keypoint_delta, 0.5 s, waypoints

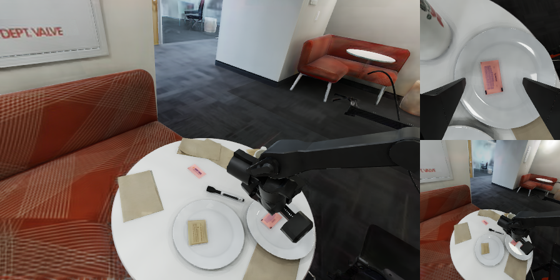R 230 474 328, 36 91 23, 54 -1 -84, 86. Camera 522, 7 60 80, 99 -11 0

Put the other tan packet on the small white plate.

R522394610390454534382541562
